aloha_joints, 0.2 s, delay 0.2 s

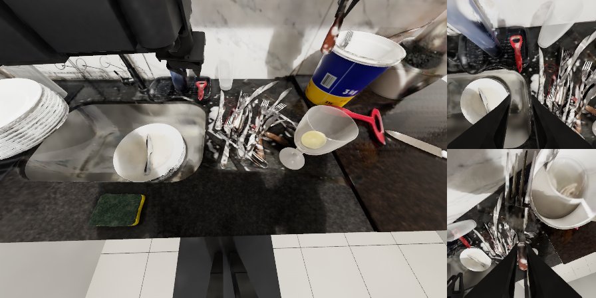R joints -121 32 115 -78 -118 -71 82, 639 -263 268, 10 -6 -99, -51 -86 0, 14. L joints 94 -29 -90 114 91 79 -68, 581 108 155, 43 -4 -90, -9 -100 0, 36. Torso joints 80. Base. Camera 215 25 357, 50 -2 -87, -1 -100 1
[1.643, -0.515, -1.570, 1.992, 1.581, 1.386, -1.188, 0.36, -2.120, 0.555, 2.002, -1.363, -2.067, -1.241, 1.426, 0.14, 0.080, 0.000, 0.000, 0.000]

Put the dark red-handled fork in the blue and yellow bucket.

[1.643, -0.515, -1.570, 1.992, 1.581, 1.386, -1.188, 0.36, -2.136, 0.592, 2.043, -1.315, -2.021, -1.183, 1.412, 0.09, 0.080, 0.000, 0.000, 0.000]
